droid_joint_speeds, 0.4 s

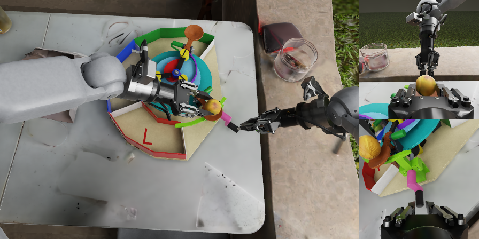R joints -131 -24 72 91 85 -24 -50, 443 -202 48, 5 74 -67, 71 -49 -50, 21. L joints 126 57 -76 -100 -91 -7 31, 452 -101 160, 0 -87 -50, -100 0 0, 39. Camera 122 -27 896, 37 1 -93, 4 -100 0

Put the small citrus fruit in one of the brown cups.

[0.00, 0.00, 0.00, 0.00, 0.00, 0.00, 0.00, 0.77, 0.04, 0.02, 0.01, 0.01, 0.02, -0.03, -0.02, 0.61]
